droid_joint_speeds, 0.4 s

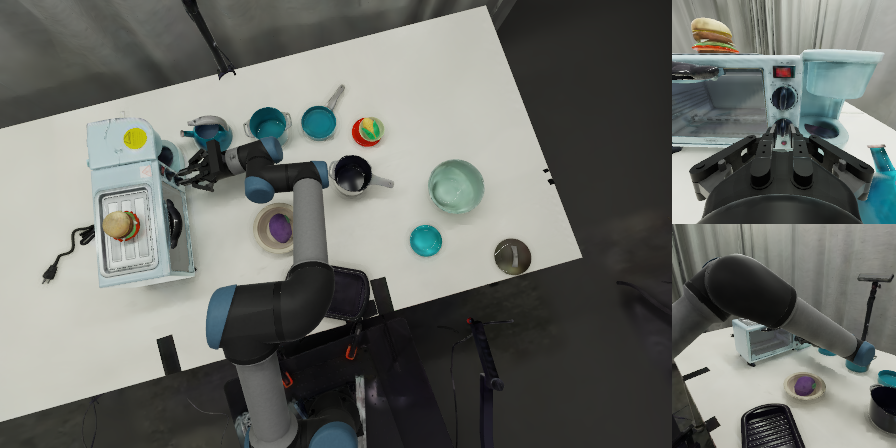R joints -194 -36 68 -97 -16 -116, 807 178 97, 13 96 -24, 99 -13 0, 20. Camera 368 -140 1138, 15 -5 -99, -34 -94 0

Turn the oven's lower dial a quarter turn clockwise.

[0.00, 0.01, -0.02, 0.04, 0.00, 0.40, 0.76]
